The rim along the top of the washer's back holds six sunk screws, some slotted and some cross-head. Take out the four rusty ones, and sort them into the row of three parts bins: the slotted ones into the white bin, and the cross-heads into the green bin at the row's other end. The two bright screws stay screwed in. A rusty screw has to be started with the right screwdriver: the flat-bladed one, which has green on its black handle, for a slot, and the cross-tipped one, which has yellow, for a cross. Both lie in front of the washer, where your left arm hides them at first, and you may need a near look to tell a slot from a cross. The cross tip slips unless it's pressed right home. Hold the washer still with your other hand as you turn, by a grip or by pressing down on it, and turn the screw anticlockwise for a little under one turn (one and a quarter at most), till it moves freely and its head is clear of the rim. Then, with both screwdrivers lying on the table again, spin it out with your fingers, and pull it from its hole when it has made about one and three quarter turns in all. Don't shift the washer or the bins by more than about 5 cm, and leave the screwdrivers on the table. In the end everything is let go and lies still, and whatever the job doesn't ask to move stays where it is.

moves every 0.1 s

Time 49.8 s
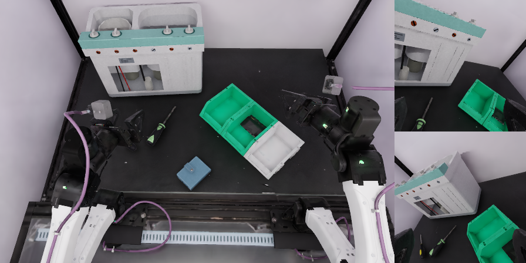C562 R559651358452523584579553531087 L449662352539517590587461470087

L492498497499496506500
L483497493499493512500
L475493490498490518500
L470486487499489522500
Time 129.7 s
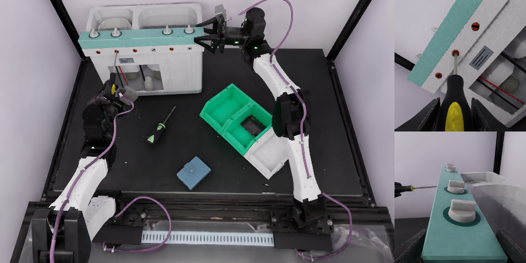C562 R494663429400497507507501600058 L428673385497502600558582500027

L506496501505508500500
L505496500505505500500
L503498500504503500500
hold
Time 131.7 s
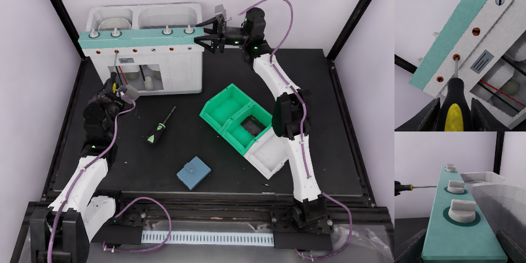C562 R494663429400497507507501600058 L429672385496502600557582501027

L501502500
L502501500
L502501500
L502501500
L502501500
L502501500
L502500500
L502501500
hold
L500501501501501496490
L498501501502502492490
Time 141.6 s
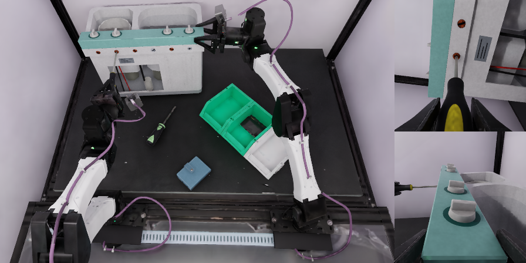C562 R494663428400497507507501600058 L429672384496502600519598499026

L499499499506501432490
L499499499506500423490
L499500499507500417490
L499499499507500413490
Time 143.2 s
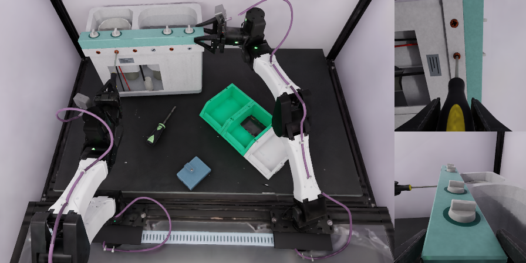C562 R494663428400497507507501600058 L429672384496500600499400500026

L497501500503498436490
L497502500502498458490
L497502501500497478490
L497502500500497488490
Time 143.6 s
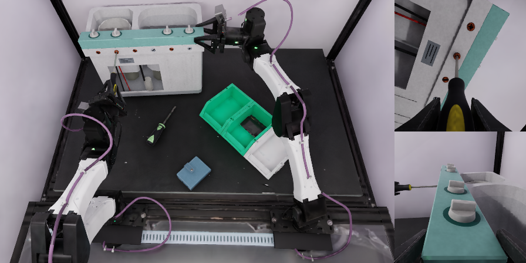C562 R494663428400497507507501600058 L429672384495500600459409498026

L497502500500497493490
L497502500500497496490
L497502501499497498490
L496501500
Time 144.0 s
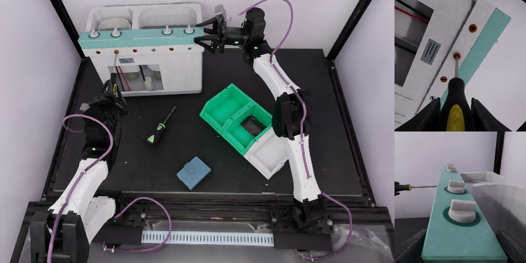C562 R494663428400497507507501600058 L429672384494500600454411497026

L496501500
L497500500
L498501500
L498501500
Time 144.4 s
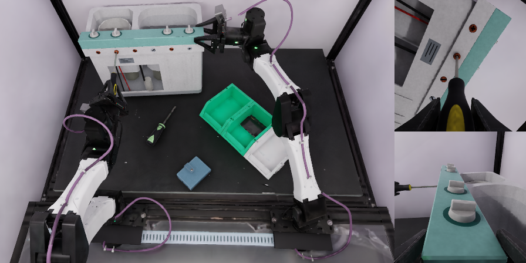C562 R494663428400497507507501600058 L429672384494500600454411497026

L498501500
L498501500
L498501500
hold
hold
L498501500
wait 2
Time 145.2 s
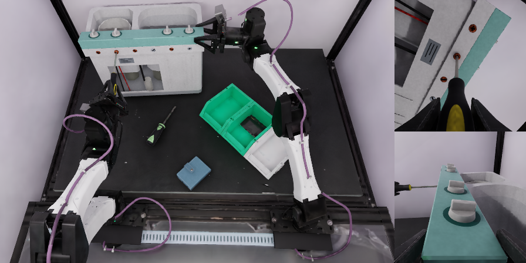C562 R494663428400497507507501600058 L429672384494500600454411497026

L500500495499499509490
L502500490499498516490
L502500486499498519490
L502501483499498518490
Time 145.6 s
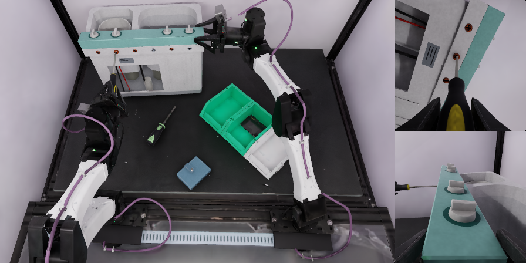C562 R494663428400497507507501600058 L429671382491500600466406497026

L502502486499500517490
L507505490499503516490
L512510495496506535490
L514512498493506553490
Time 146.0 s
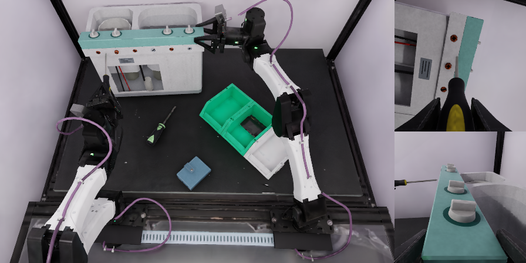C562 R494663428400497507507501600058 L425669379484499599487401496026

L515511498492507569490
L515510498492506578490
L516510498492507582490
L516509498492507584490
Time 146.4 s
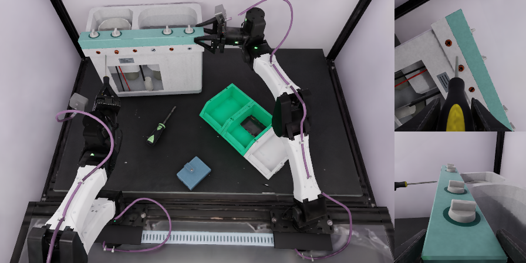C562 R494663428400497507507501600058 L425671379484500599553416508026

L516506498493508585490
L517504499493508586490
L517504499493509586490
L517504498493509586490
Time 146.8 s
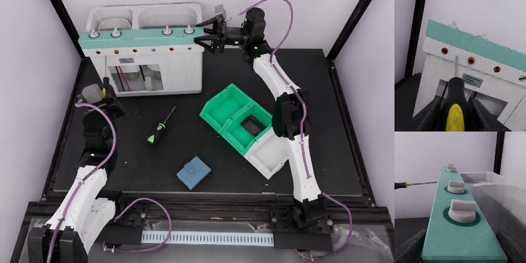C562 R494663428400497507507501600058 L425671379484500599597480515026

L518504498493510586490
L519504498493510586490
L519504498493510586490
L518504498493510585490
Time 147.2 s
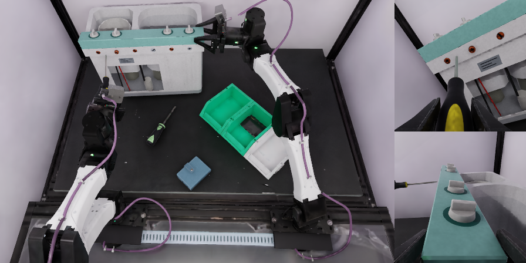C562 R494663428400497507507501600058 L425671379485500599581557512026

L504506498495510569490
L492506498496511551490
L489507498498511534490
L497507499498514523490
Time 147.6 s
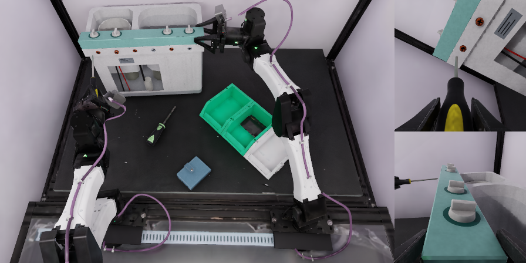C562 R494663428400497507507501600058 L415671379480501598543590508026

L508508501499517517490
L512508502499517513490
L511506501501516510490
L514503501502516508490
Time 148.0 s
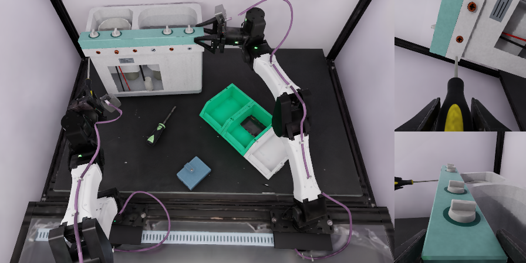C562 R494663428400497507507501600058 L410673379483503598531595502026

L515500501503515506490
L518498500504514504490
L520497503504514503490
L520497506504513502490
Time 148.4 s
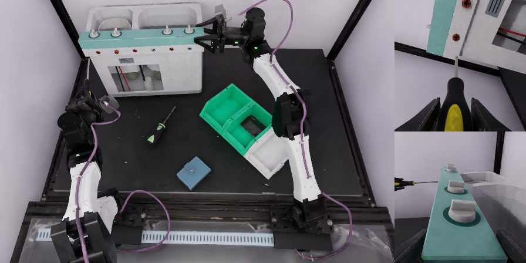C562 R494663428400497507507501600058 L409674380485504599527596500026

L518496508504512501490
L518493506505512501490
L519490503506512500490
L520485500508512501490
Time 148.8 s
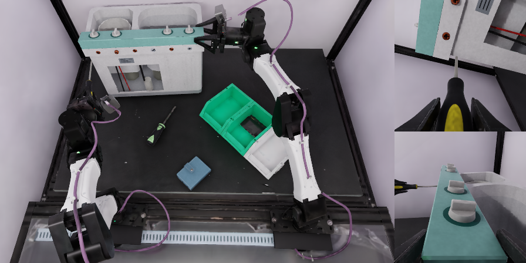C562 R494663428400497507507501600058 L409677382486507599527596497026

L520483500508511501490
L519485499508511500490
L519486499507511500490
L518487499507510500490
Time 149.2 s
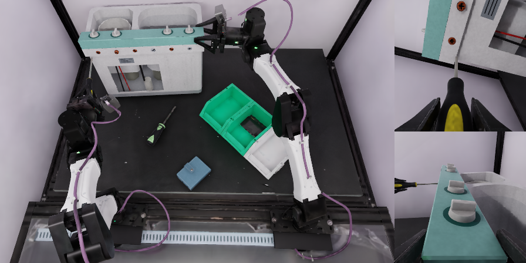C562 R494663428400497507507501600058 L410674382488503599526597500026

L516492499505509500490
L512498500502507499490
L508504500500505498490
L504508500498503498490
